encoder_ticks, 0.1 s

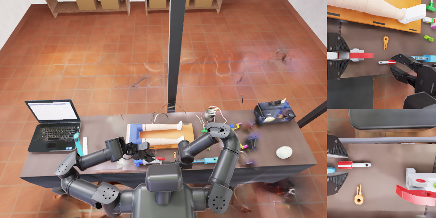R joints -114 -30 134 -141 -106 49 -36, 265 -133 26, 22 -1 -98, 98 1 22, 29. L joints -72 68 -79 -139 54 52 -31, 295 62 103, 0 -57 -82, -100 -1 1, 12. Camera -82 -1 1339, 53 -2 -84, -4 -100 0
752,1711,3574,449,841,2604,1642,29,1230,2819,1151,466,2657,2635,1700,12

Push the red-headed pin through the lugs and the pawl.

760,1712,3579,456,852,2602,1642,29,1230,2819,1151,466,2657,2635,1700,0
